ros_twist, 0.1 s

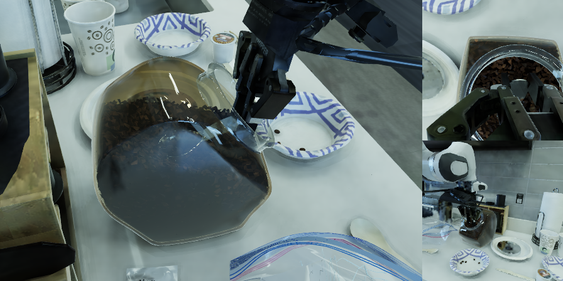R 581 132 133, 25 9 -96, -27 96 2, 29. Camera 590 610 503, 5 -76 -65, -100 -7 0

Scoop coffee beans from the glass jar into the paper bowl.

twist: {linear: {x: -0.155, y: -0.033, z: 0.032}, angular: {x: -0.02, y: -0.09, z: -0.13}}
gripper: {position: 0.000}
